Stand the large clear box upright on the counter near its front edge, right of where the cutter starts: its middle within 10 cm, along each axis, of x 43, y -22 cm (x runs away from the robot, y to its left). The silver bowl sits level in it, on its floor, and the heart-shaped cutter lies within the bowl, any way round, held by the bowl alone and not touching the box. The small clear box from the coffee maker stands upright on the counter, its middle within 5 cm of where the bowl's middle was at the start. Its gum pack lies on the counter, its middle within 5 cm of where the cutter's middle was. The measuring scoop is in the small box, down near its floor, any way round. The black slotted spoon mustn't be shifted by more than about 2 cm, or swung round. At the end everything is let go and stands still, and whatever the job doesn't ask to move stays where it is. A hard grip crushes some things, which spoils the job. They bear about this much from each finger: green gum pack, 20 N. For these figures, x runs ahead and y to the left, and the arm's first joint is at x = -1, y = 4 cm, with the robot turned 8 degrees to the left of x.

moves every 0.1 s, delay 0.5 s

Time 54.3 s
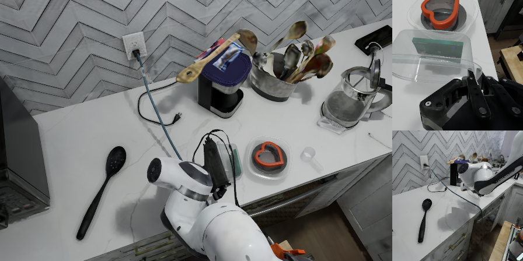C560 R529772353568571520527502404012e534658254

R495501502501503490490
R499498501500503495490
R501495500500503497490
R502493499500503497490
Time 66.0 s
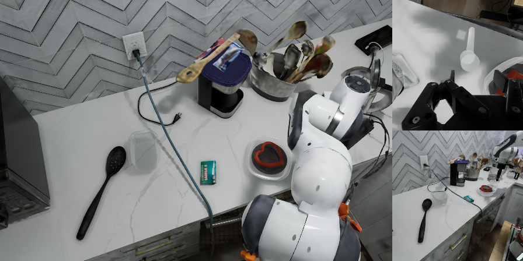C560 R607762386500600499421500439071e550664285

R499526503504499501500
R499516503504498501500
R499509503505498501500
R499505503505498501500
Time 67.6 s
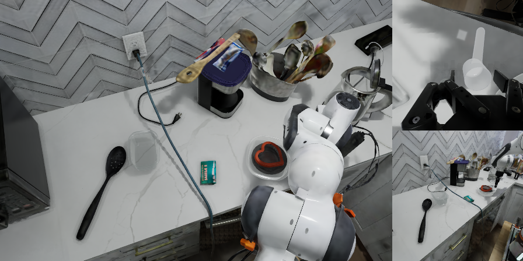C560 R607780386500600500420500440071e551667291

hold
hold
hold
R501501501499500500460
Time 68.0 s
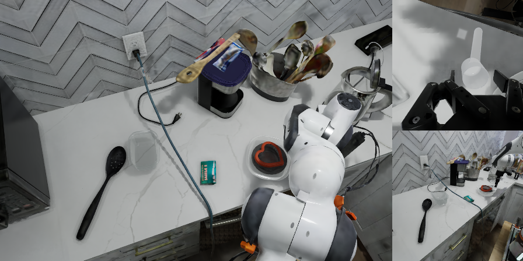C560 R607779385500600501420500440071e551667290

R501501501499500500460
R501501501499500500460
R501501501499500500460
R501501501499500500460
R501501501499500500460
R501501501499500500460
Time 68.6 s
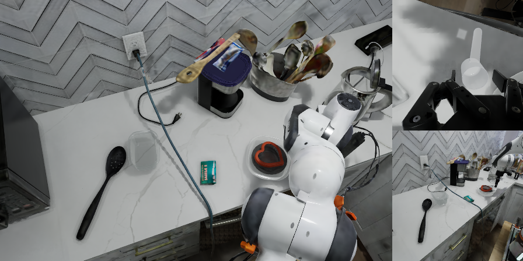C560 R607779385500600501420500440063e551667290

R501501501499500500460
hold
hold
hold
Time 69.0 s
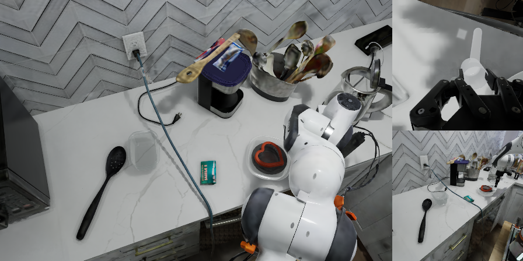C560 R607779385500600501420500440044e551667290

hold
R500490500
R500480499
R499457499
R498436499
R480425496501502499490
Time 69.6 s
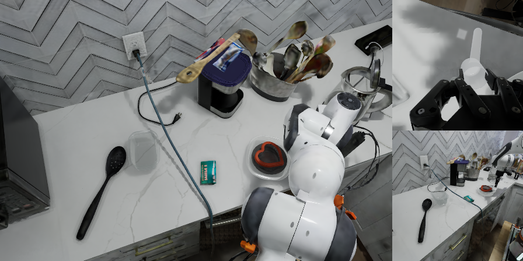C560 R607779386500600501420500439044e551667290

R462421493501505499490
R440431490501507499490
R427441488501508499490
R419452487500509499490
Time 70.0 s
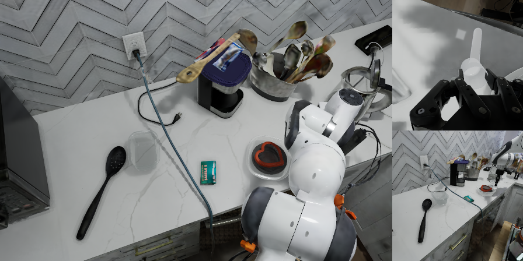C560 R607774387499600499421499439044e550666289

R416460485500509499490
R416467484500509499490
R417470484501510498490
R417474484501510498490
